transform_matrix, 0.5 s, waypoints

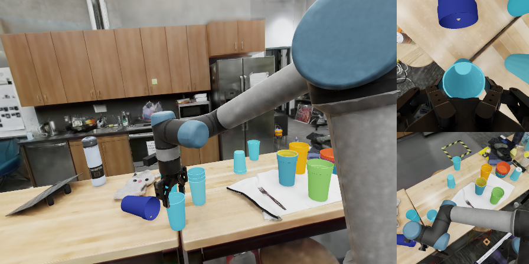R 392 399 116, 1 0 -100, 64 -77 1, 71. Camera -211 438 495, 94 -23 -24, -26 -96 -10
matrix: 0.767 0.642 0.006 0.392 0.642 -0.767 -0.003 0.399 0.002 0.007 -1.000 0.116; gripper: 0.071

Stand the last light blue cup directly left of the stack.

matrix: 0.767 0.642 -0.001 0.391 0.642 -0.767 -0.008 0.400 -0.006 0.006 -1.000 0.181; gripper: 0.085
